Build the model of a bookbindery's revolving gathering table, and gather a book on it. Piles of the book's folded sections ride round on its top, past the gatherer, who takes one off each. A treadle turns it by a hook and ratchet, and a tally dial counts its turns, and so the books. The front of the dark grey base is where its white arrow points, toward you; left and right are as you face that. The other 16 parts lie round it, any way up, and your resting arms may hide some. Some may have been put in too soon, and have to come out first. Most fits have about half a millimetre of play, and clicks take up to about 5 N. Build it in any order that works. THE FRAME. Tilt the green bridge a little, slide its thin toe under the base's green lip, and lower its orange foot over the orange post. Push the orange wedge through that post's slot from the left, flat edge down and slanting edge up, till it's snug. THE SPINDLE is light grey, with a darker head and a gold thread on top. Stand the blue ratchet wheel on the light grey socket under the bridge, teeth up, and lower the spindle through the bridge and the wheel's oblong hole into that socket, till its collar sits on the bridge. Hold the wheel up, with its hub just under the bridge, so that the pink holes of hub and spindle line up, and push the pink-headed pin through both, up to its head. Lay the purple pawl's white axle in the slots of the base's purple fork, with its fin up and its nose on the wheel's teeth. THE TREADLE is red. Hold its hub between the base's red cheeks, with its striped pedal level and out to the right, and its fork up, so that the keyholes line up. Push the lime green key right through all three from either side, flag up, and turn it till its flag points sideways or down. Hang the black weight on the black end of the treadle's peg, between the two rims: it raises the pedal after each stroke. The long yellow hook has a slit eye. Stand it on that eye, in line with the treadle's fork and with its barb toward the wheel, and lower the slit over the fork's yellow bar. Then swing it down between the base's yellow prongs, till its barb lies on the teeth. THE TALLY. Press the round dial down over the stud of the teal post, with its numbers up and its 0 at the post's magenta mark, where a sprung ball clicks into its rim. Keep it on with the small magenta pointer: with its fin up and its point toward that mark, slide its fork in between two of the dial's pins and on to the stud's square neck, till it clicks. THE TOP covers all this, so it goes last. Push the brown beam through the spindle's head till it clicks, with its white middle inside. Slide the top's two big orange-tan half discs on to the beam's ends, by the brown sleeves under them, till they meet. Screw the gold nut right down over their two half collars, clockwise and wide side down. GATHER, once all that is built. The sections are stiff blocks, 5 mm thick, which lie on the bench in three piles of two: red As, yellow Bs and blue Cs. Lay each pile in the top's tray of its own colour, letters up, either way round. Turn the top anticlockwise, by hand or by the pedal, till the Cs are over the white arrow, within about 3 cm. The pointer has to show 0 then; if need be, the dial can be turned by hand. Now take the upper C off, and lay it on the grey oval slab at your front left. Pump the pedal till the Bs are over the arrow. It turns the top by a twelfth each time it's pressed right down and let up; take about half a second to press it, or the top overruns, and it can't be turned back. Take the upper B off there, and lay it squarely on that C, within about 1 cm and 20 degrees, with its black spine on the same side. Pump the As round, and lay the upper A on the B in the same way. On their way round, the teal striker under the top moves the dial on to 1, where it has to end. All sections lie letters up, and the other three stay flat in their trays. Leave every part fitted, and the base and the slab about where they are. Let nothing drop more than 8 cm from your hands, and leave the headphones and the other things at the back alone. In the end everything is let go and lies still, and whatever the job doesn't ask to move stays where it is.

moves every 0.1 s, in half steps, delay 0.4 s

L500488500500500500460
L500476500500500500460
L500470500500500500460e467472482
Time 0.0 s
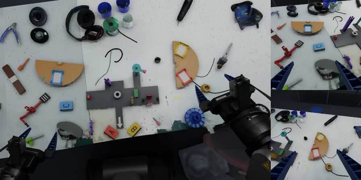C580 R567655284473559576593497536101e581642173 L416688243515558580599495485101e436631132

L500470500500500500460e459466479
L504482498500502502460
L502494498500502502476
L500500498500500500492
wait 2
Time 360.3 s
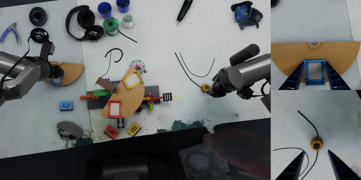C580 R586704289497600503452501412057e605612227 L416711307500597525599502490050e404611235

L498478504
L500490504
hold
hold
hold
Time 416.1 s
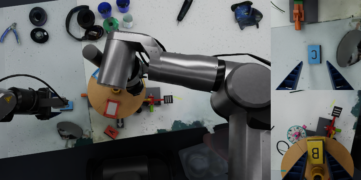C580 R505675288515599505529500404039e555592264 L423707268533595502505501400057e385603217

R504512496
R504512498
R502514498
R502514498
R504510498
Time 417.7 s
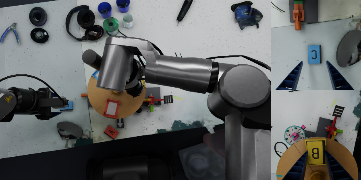C580 R505679287517598505529500404039e553594264 L423707268533595502505501400057e385603217

hold
hold
hold
hold
hold
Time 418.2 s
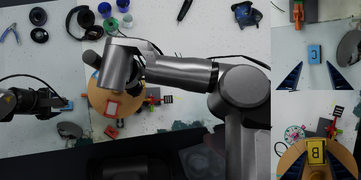C580 R505679287517598505529500404047e553594264 L423707268533595502505501400057e385603217

R498488500
R496476500
R494468502
R494468502
R494468500
R494468500
R496480502
R498492502e498484502
Re498486502
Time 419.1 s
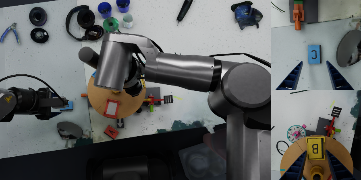C580 R504674287517598505529500404047e553591264 L423707268533595502505501400057e385603217

R500496504
R500496502
hold
hold
hold
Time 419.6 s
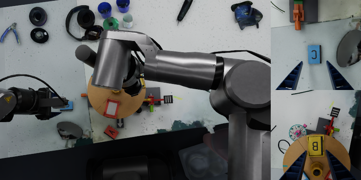C580 R504671287517598505529500404047e553588264 L423707268533595502505501400057e385603217

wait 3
R498502494500492500500e500502500
R498508478498474498500e504508498
R497516456494452496500e508518499
R495522431492432495500e512526497
R492522417492416499500e518532495
R491518409492408499500e521534493
R493512407496406502500e521536493
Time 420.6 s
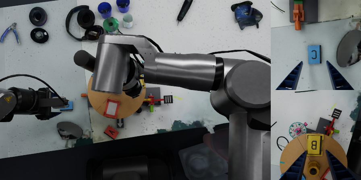C580 R504671284517598507543499410047e554589264 L423707268533595502505501400057e385603217

R489506407498406504500e521534491
R490500411498416506500e519532491
R490494423500428506500e517528491
R494492443502446506500e513522493
R495496464500468504500e508514495
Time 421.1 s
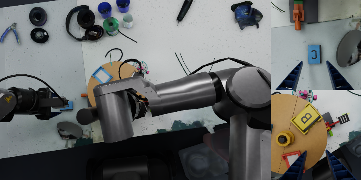C580 R501675264510598515595495469047e558596263 L423707268533595502505501400057e385603217

R499500484500490502500e504506498
R498500496
hold
hold
hold
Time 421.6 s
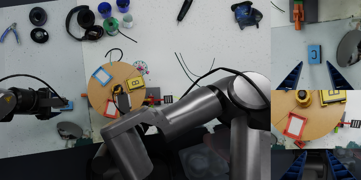C580 R500673250498598517598499518047e561601261 L423707268533595502505501400057e385603217

R492510495498494500500e496504500
R473536484496480500500e480516499
R450566468494462500500e460528495
R439592451492446499500e445538490
R436606445496436500500e439542485
R442608442500432500500e435542481
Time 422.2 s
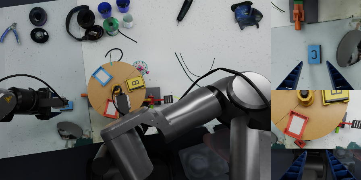C580 R498675249497599517597499523047e559602261 L423707268533595502505501400057e385603217

R452598444502436500500e441536480
R465578455502448500500e453528481
R480548470502468500500e471518486
R493520487500488500500e488508493
R498504496
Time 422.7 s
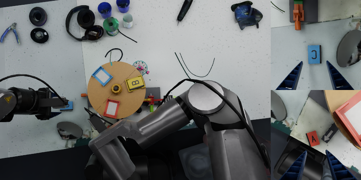C580 R483698237488599511572501570047e546611259 L423707268533595502505501400057e385603217

hold
hold
hold
R498508506500500500509
R497514514500500500509
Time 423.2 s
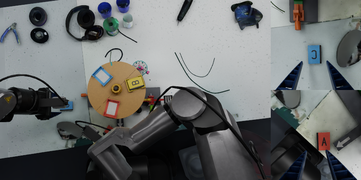C580 R479707233486599509557500582047e540614256 L423707268533595502505501400057e385603217

R499516516500500500505
R501514514
R503512512e511516493
R501512510e511520491
R499512510
R499510510
R499510510
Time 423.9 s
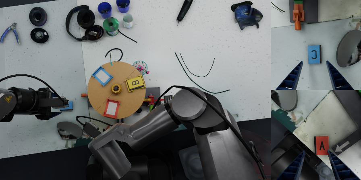C580 R478709236486599509556500583055e541615256 L423707268533595502505501400057e385603217

R499510508
R502508506
R502508504
R502508506e505514492
R502506504e507514492
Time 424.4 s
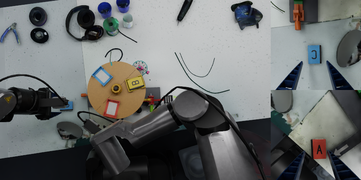C580 R478712239486599509556500583055e542617255 L423707268533595502505501400057e385603217

R500508502
R500510502
R498510500
R498510500
R498510500
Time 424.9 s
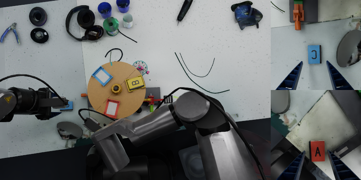C580 R478714240486599509556500583055e543619254 L423707268533595502505501400057e385603217

R498510500
R496508498
R498504498
Re502510494
Re502510494
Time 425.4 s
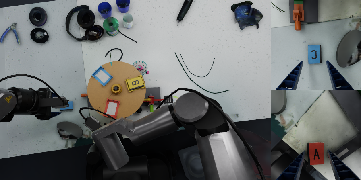C580 R478716241486599509557500582055e543620253 L423707268533595502505501400057e385603217

hold
hold
hold
R500500500500500500474
R500500500500500500474
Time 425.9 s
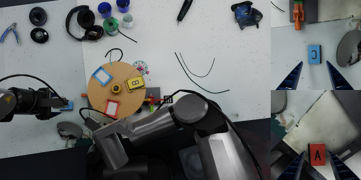C580 R478717240486599509556500583055e543621253 L423707268533595502505501400057e385603217

R500500500500500500485
R500500500500500500490
R500500500500500500490
R500500500500500500490
hold
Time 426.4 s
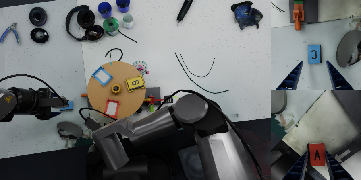C580 R478717240486599509556500583039e543621253 L423707268533595502505501400057e385603217

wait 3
R500490496
R503478490
R501472490
R498482496
R497484490
R497482482
R496478478
R495484486
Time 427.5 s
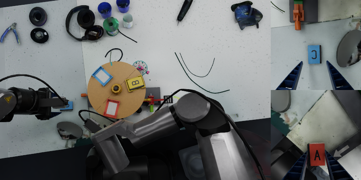C580 R478713239486599509556500583039e544620253 L423707268533595502505501400057e385603217

R494492494
R496498498
R496498498
R496498498
R496498498
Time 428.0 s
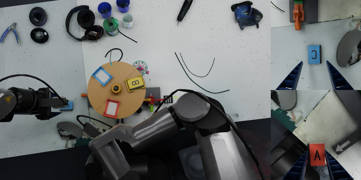C580 R478710235486599509557500582039e543620254 L423707268533595502505501400057e385603217

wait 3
R498484504500506500490e498494504
R495444514498522498490e497480512
R492396525498538500490e497464520
R494364532500546502490e500452526
R502356530502544502490e500448524
R506374527504534502490e501454520
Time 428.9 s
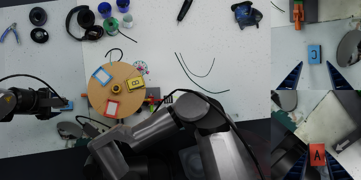C580 R478706235488599509560500580039e543618254 L423707268533595502505501400057e385603217

R507416519504520502490e501468512
R501464508504508502490e502486506
R500492504
hold
hold
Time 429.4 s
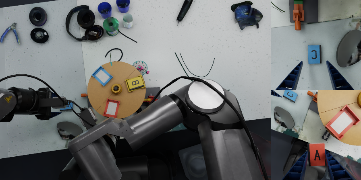C580 R479676241492599513584500554039e542609259 L423707268533595502505501400057e385603217

hold
R501502512500508500490e504498502
R505506538498534500490e506492504
R511508569498564498490e510484507
R515506589500582498490e509478509
R515502593502586500490e509476509
R516498583502574502490e510480507
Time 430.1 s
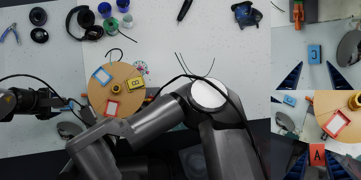C580 R479674243492599514588500547039e542606260 L423707268533595502505501400057e385603217

R510498555502546502490e508486505
R504498524500518500490e504494502
R502500506
hold
hold
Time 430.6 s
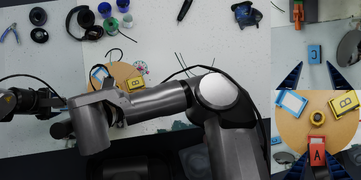C580 R483675263503599516598500482039e544602262 L423707268533595502505501400057e385603217

hold
R500504500
R500508500498500502490
R500510500496500502490
R502512500e500482504
R500512500496502500490e498478506
R504504506
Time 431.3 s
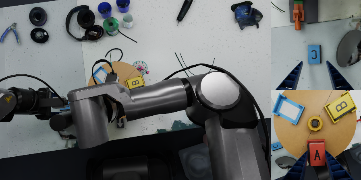C580 R483675265503599516598500478039e544601262 L423707268533595502505501400057e385603217

R502506504
R500508502
R500510502
R500512498
R500512498
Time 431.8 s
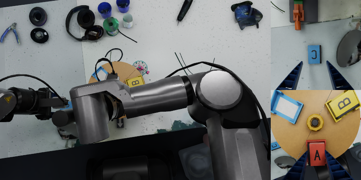C580 R483677265503599513597500477039e544599262 L423707268533595502505501400057e385603217

R502508498e498492502
Re498490502
hold
hold
hold
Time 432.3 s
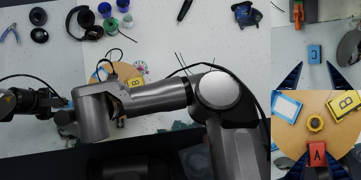C580 R483679265503599513597500477039e544600262 L423707268533595502505501400057e385603217

R500500502500500500514
R500500502498500500508
hold
hold
hold
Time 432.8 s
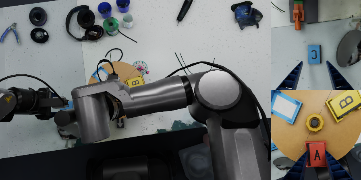C580 R483679265503599513597500477041e544599262 L423707268533595502505501400057e385603217

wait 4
R498488498
R498476496
R498470496502498502500
R500480498
R500480498503498510500
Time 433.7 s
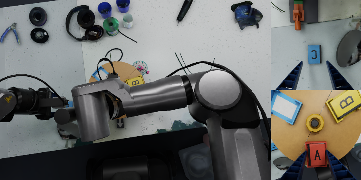C580 R483679265503599512597499477047e544599262 L423707268533595502505501400057e385603217

R500474496505498520500
R500478496505498518500
R502492496501498508500
hold
hold
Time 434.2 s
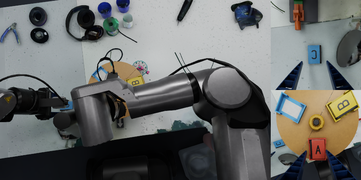C580 R483673264497599514598506479047e547596263 L423707268533595502505501400057e385603217

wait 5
R514502505498508500500e514504499
R553504516492524501500e553512494
R602508528486544501500e599520483
R638512530484558501500e627522469
R651512521486558499500e630516455
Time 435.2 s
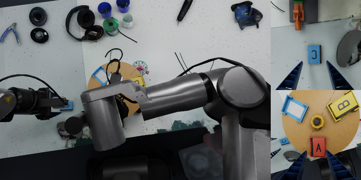C580 R483671264491598515597512479047e555596263 L423707268533595502505501400057e385603217

R640510510488550495500e610506454
R594508501492532495500e569502465
R540504499498512498500e527500484
R508502497
hold
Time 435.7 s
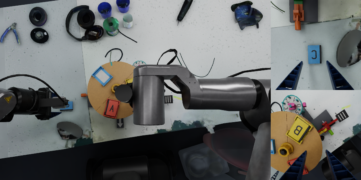C580 R511672270495600508580508441047e577599257 L423707268533595502505501400057e385603217

hold
hold
R520528507496512500500e511510491
R566590523490534501500e539528465
R624640527486550499500e560538442
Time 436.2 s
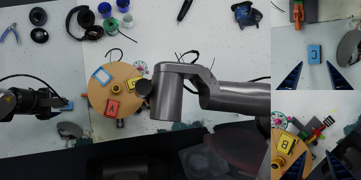C580 R520673270497600506574506433047e586600252 L423707268533595502505501400057e385603217

R628624511488542495500e552530448
R570560497494520496500e524514474
R516514497
hold
hold
hold
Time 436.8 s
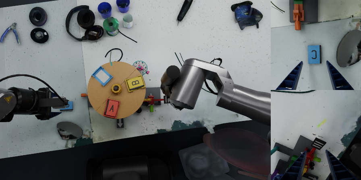C580 R539695275498600500553501415047e594605245 L423707268533595502505501400057e385603217

L504508500500500506500
L506516500499500512500
L512516501499502512500
L510514501499500510500
L508512501499500510500
L508510499499502508500
L508510499500502506500
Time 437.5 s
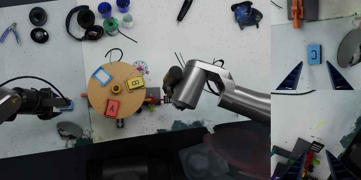C580 R540696275498600500552501415047e595606244 L423709268527596502506500400057e386603218

L506510498
L506510498500500504500
L502508500500500506500
L504508500
L506508500500500504500
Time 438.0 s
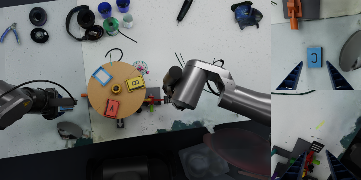C580 R540696275498600500552501415047e595606244 L425712269520598502506500400057e388604221

L502508500
L502506500
L502508500
L502510500
L502510498
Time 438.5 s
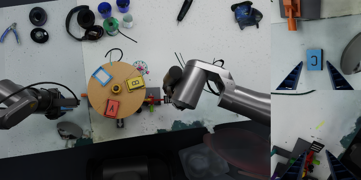C580 R540696275498600500552501415047e595606244 L426714269516599502507501400057e390606223

L500510498
L502510498
L502506500
hold
hold
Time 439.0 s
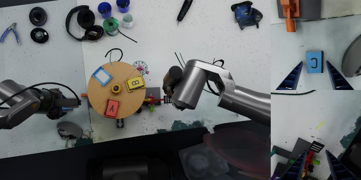C580 R540696275498600500552501415047e595606244 L426716269516599502507500400057e391607223

hold
hold
L500502500500500502471
L500500500500500502471
L500500500500502500483
L500500498500500500490
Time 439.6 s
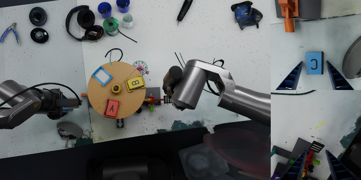C580 R540696275498600500552501415047e595606244 L426717269516599502507500400057e391607223

L500500500500498500490
L500500500500500500490
hold
hold
hold
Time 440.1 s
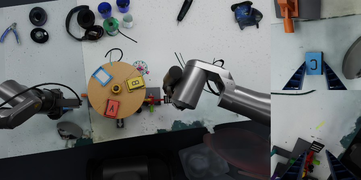C580 R540696275498600500552501415047e595606244 L426717269516599501507500400039e391607223

hold
L498488500
L496476500
L496474502
L496474502
L496472502
L498474502
L500486502
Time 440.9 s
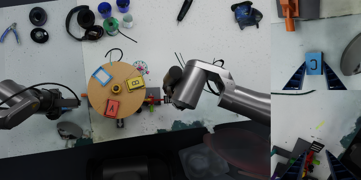C580 R540696275498600500552501415047e595606244 L426714268516599501507500400039e390606223

L500496502
hold
hold
hold
L507492511500506500490e505498508
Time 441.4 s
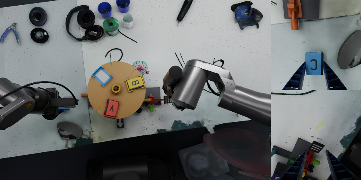C580 R540696275498600500552501415047e595606244 L425710268516599501507500400039e389602223

L525470536500516500490e520492530
L549442564500528500490e538480555
L570416585502540500490e555468570
L586394589502546500490e567456577
L592382579502548500490e573448572
L590384563502548500490e572444559
L573402543502538500490e561450545
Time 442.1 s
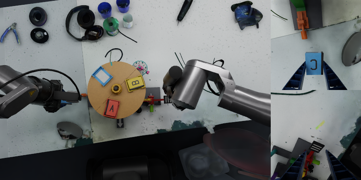C580 R540696275498600500552501415047e595606244 L432702277516599498491499400039e394600229

L544438523502524500490e538466525
L515476509500510502490e515486509
hold
hold
hold
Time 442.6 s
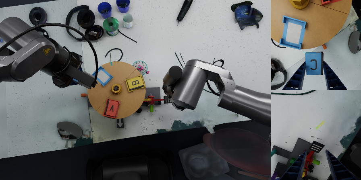C580 R540696275498600500552501415047e595606244 L452675292515599493454500411039e409588244

hold
L528504500500508498490e519496509
L584508504498528498490e572488531
L620508511500542500490e617478543
L597502517504534502490e602478530
L537500513504514502490e547488511
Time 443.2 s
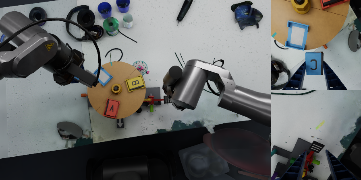C580 R540696275498600500552501415047e595606244 L454674293514599492451500413039e413587246

L504500506
hold
hold
hold
L500504500
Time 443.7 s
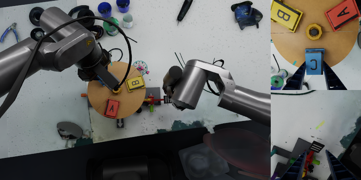C580 R540696275498600500552501415047e595606244 L473675295512599489432500427039e430583252

L500506500
L498508500
L498510500
L500512498502500502490
L500510498
L500510496
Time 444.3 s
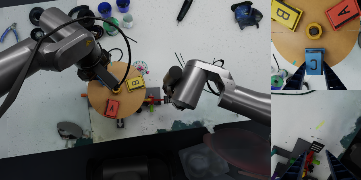C580 R540696275498600500552501415047e595606244 L473676295512599490432501427039e430583252

L500510498
L500510498
L500510500
L500512500
L500508498
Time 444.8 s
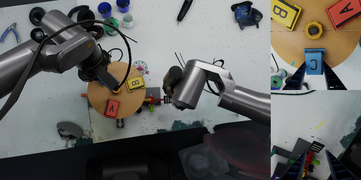C580 R540696275498600500552501415047e595606244 L473678295511599491432501426039e430584252

L500504498
hold
hold
hold
L500502500500500500514
